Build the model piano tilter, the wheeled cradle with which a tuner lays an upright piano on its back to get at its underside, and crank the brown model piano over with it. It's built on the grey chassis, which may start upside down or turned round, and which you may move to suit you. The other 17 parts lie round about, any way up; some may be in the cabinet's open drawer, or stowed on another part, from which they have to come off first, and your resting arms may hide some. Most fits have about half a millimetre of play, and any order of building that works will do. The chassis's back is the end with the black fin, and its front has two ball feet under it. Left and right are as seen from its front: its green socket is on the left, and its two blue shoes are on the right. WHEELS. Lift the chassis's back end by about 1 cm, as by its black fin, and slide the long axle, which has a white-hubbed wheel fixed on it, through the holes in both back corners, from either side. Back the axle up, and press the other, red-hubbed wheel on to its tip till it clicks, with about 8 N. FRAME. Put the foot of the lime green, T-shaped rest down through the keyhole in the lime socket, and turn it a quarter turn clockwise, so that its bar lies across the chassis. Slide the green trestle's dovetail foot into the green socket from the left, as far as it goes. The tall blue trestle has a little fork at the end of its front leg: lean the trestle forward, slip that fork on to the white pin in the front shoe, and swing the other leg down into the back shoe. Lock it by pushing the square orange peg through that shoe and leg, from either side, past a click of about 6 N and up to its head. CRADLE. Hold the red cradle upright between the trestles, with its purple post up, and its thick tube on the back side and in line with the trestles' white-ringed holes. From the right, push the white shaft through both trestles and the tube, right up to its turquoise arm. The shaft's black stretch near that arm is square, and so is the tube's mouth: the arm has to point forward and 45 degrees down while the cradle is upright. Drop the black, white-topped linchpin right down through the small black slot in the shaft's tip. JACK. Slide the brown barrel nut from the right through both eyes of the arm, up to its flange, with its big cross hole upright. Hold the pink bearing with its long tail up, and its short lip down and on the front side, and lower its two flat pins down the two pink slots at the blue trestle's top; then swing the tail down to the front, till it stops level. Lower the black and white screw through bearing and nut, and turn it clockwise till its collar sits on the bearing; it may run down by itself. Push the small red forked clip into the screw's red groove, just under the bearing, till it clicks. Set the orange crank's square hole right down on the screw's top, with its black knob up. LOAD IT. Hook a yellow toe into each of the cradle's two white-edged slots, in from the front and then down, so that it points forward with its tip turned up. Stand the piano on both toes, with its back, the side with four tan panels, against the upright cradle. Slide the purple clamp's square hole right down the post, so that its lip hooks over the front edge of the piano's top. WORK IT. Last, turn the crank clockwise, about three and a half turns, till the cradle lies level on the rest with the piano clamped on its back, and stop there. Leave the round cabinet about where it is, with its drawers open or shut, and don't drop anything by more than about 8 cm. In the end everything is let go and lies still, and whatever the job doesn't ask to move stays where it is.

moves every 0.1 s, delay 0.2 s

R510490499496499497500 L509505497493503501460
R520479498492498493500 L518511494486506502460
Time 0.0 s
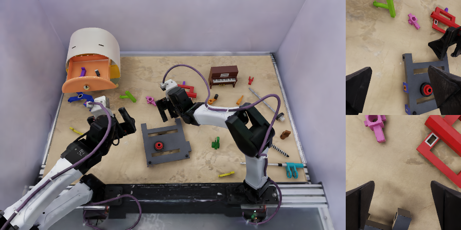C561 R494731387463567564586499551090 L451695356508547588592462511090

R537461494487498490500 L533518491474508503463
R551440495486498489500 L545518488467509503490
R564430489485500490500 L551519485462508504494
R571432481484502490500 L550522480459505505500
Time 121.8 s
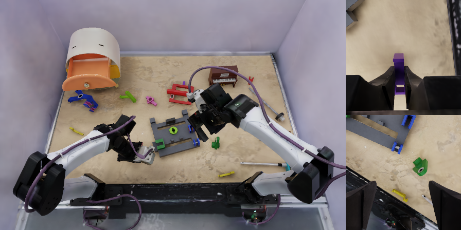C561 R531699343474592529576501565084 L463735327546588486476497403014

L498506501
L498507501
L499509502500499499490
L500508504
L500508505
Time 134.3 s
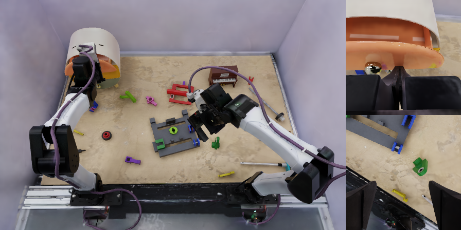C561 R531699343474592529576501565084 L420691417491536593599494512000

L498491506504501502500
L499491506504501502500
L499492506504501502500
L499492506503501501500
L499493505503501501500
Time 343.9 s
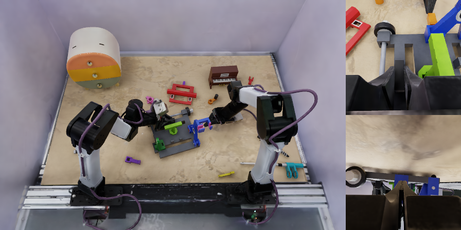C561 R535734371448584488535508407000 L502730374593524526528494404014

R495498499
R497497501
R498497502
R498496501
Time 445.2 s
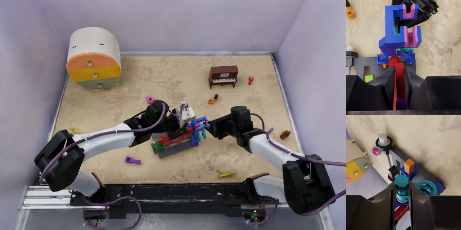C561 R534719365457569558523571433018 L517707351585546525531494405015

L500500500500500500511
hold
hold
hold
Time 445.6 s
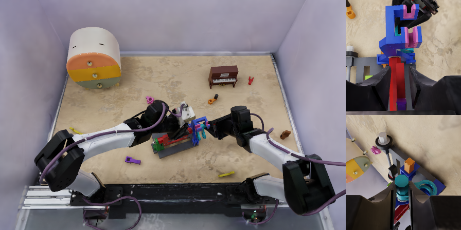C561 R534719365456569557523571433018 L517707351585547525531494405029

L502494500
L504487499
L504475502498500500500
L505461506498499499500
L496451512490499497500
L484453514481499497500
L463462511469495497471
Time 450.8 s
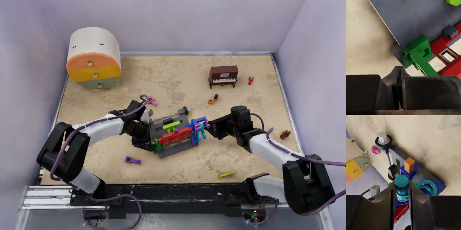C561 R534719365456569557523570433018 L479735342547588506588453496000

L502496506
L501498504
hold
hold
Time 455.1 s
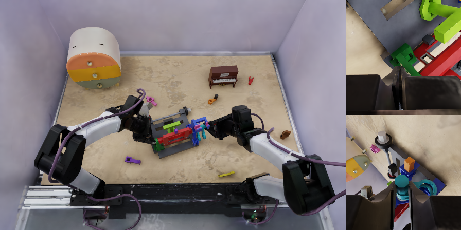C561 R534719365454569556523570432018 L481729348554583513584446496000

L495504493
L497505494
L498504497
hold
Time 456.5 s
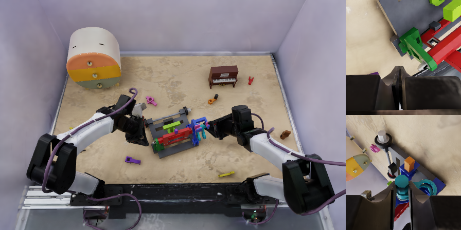C561 R534719365454569556523570432018 L475725344551585511586448497000

L509526498498501505500
L511520503501500503500
L509511507
L507507507
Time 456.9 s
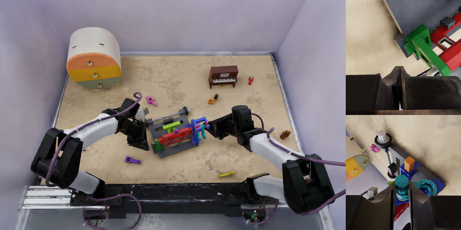C561 R534719365454569556523570432018 L476732341548587505588452497000

L505506505
L504506503
L503506502
L502505502
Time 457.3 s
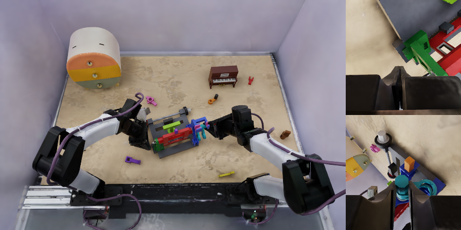C561 R534719365454569556523570432018 L477732343549587507587451496000

L501503501
hold
hold
hold
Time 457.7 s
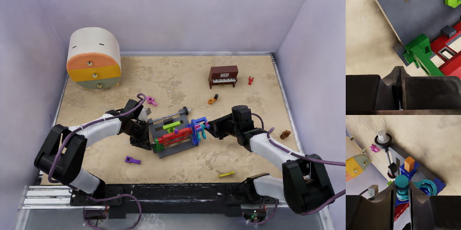C561 R534719365454569556523570432018 L477734343547588508588453497000

hold
L501500500
L503500501
L504500502
L506500503
L506499505
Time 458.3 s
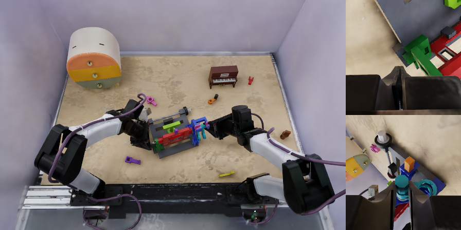C561 R534719365454569556523570432018 L478734343547588508588453497000

L507497506
L506496507
L505495508
L505494508
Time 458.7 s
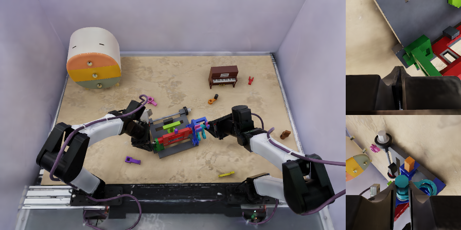C561 R534719365454569556523570432018 L478736342546588506589454498000

L504494508
L504494508
L504494508
L503496506
L501498503
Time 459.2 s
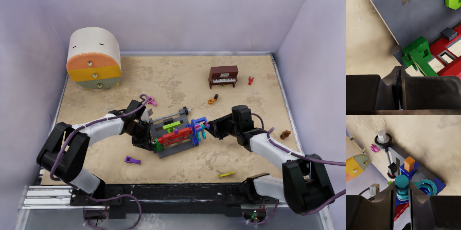C561 R534719365454569556523570432018 L479735343547588507588453498000

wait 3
R495498496499497502490 L503498502501500498500
R490497492498495504490 L508495505502501497500
R487497490498494505490 L512492509504501494500
R486496489498493506490 L515490511505501493500
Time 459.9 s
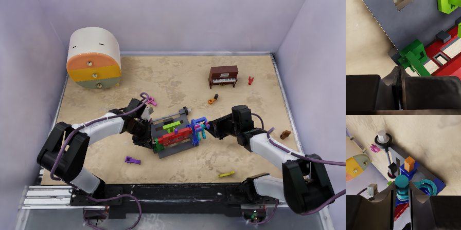C561 R534719365454569556523570432018 L480734345547588508588453497000

R484496487497492506490 L516489510505501492500
R483495486497491507490 L516489508504501492500
R482495485496491507490 L516489507503502492500
R480494483496490508490 L516489507504502492500
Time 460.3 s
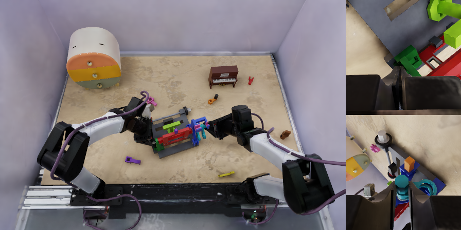C561 R534719365454569556523570433018 L482733347550586512587450495000

R479494482496489509490 L518487508504502491500
R477493480495488510490 L520485510505502490500
R476493479495488510490 L521485511505502490500
R477493480495488510490 L521485510505503490500
R477493480495488510490 L521485510505503490500
R477493480495488510490 L521485510506503490500
R477493480495488510490 L521485510506503490500
R477493480495488510490 L521485510506503490500
R477493480495488510490 L521485510506503490500
R477493480495488510490 L520485510506502490500
R477493480495488510490 L520485510506502490500
R482494483496490508490 L512490507504502493500
R486495487497492507490 L506493505502501496500
R489496489497493506490 L501496503501501498500
R490496489497493506490 L501496502
R493497492498494504490 L499495501
R496498494498496503490 L497494501
R498498496499497503490 L496493500
R500499498499498502490 L496493499
R500499498 L496493499
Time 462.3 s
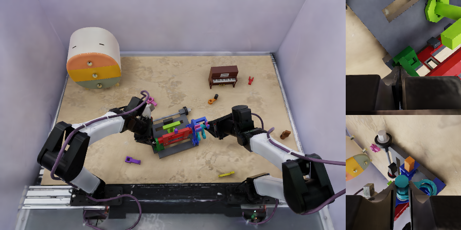C561 R534719365453569555523570432018 L482732347550586512587450496000

R500499498 L493491498
R500499498 L491490497
R500499498 L489490496
R500499498 L489492496
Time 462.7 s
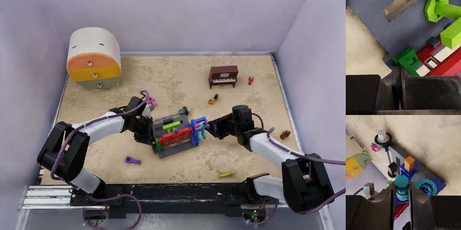C561 R534719365452569555523570433018 L482732348551585512586449495000

R500499498 L490495494
R500499498 L491498493
R499499498 L491499493
R499499498 L491499493
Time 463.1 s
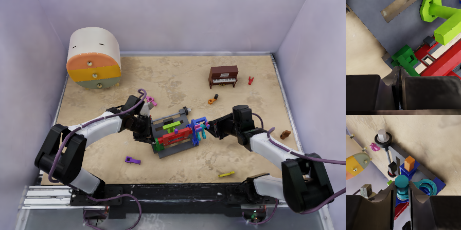C561 R534719365452568555523570433018 L482730348553584513585448494000

R499499498 L491499493
L492499494
L494501494
L496503494
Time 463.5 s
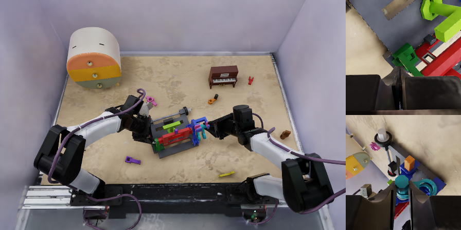C561 R534719365451568554523570432018 L481729348553584513585448494000

L497504495
L498503496
L499502498
hold
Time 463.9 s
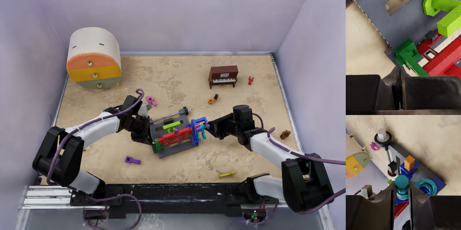C561 R534719365451568554523570432018 L480729347552584512585448494000

hold
hold
R501500500
R501501501
R501501501500499500514
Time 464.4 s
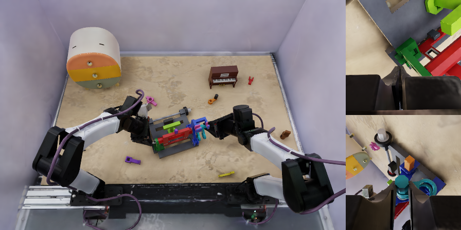C561 R534719364451569554523570432018 L479730346552585511585448494000

R501501501500499500512
R501501501500499500511
R505505503500502497500
R505507502500502497500
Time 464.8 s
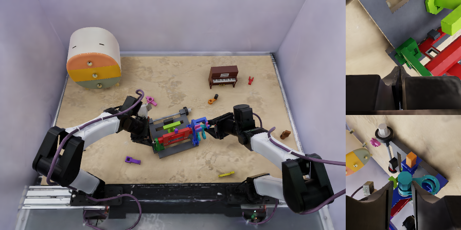C561 R533717364448567553523571433030 L479730346552585511585448494000

R505507502500503497500
R505506502500503497500
R505506502500502497500
R505506502500502497500
R505506502500502497500
R505506502500503498500
R505506502500503498500
R505506502500503498500
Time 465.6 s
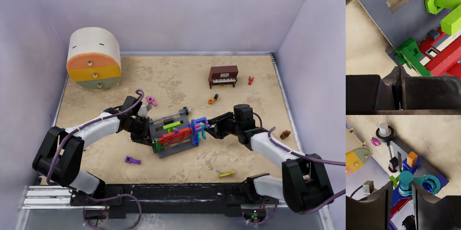C561 R533717364448567553523571433030 L479730346552585511585448494000

R505506501499502498500
R504505501
R503505500
R502504500
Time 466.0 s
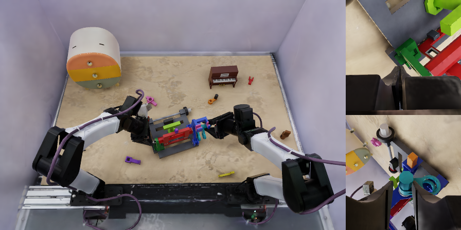C561 R533718364448567553523571434030 L479730347552585512585448494000

R502502499
R501502499
hold
hold
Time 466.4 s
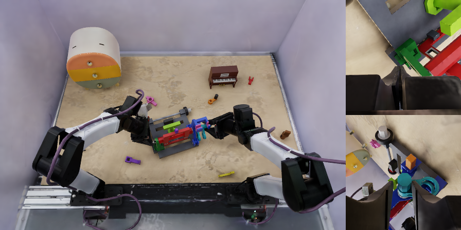C561 R533718364449568553523571433030 L479729347552585512585448494000

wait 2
L499503498
L499505496
L499508494
L499508495
L500508495
L501505497
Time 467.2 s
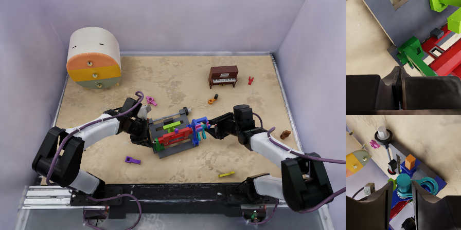C561 R533719364449568553523570433030 L479731345552585511585448494000

L502505498
L503505498
L505504499
L506503500
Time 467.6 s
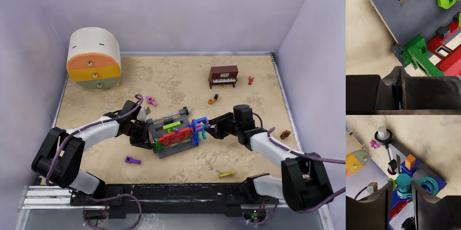C561 R533719364449568553523570433030 L478734344552585512585448495000

L506501501
L505501501
L504501500
L503502499
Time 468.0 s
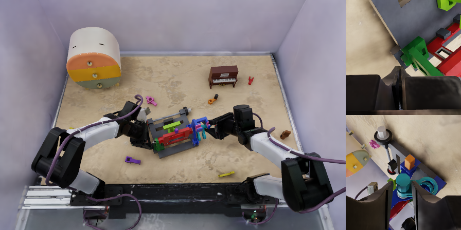C561 R533719364450568553523570433030 L479734344553584513585447495000

L503502499
L503502499
L503502500
L501502501
L500502502
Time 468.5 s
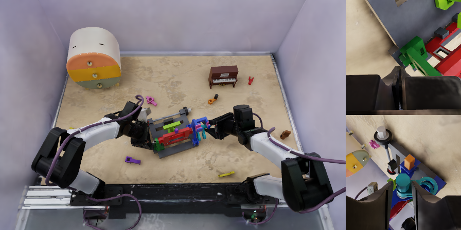C561 R533719364450568553523570433030 L479734344553584512585447494000

L500501502
L500500502
L501499502
L501498502
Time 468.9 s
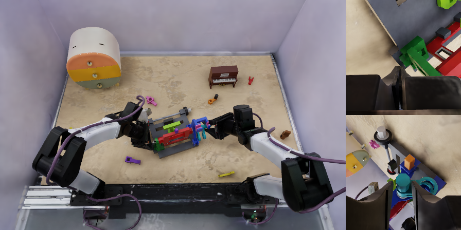C561 R533719364450568553523570433030 L479735343552585512585448494000

L501498502
L501498502
hold
hold
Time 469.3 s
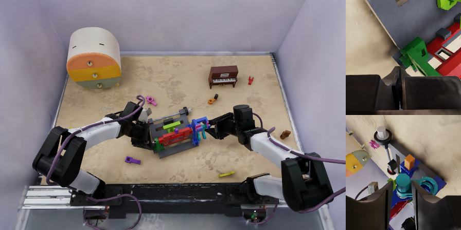C561 R533719364450568553523570433030 L479734344552585512585448494000

hold
L502500500
L504500501
L506500501
L507500502
L507500503
